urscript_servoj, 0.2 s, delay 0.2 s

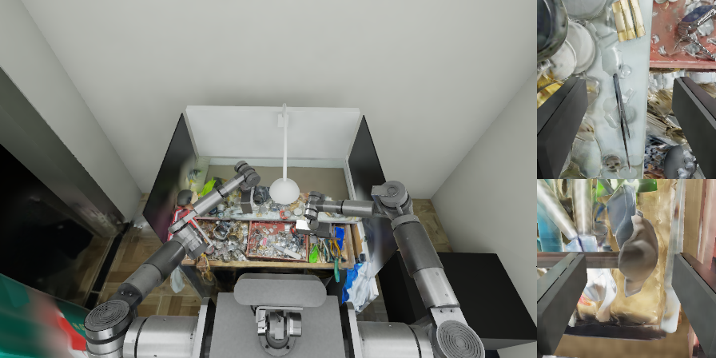R joints -1 94 -31 -64 86 69 -98, 514 -195 -27, 21 -21 -96, 20 97 -17, 41. L joints -147 -101 143 -57 -40 98 39, 603 120 74, 3 -7 -100, -100 0 -3, 41. Camera -96 13 1143, 63 2 -77, 3 -100 0
servoj([-0.0209, 1.6368, -0.5445, -1.1176, 1.5071, 1.1976, -1.7048]) # right
rq_move(125) # right
servoj([-2.5738, -1.7610, 2.4972, -1.0023, -0.6986, 1.7079, 0.6732]) # left
rq_move(125) # left

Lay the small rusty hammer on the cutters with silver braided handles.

servoj([0.1403, 1.4838, -0.5035, -1.4213, 1.5715, 1.1842, -1.6219]) # right
rq_move(128) # right
servoj([-2.5756, -1.7600, 2.4963, -0.9961, -0.6982, 1.7080, 0.6725]) # left
rq_move(127) # left
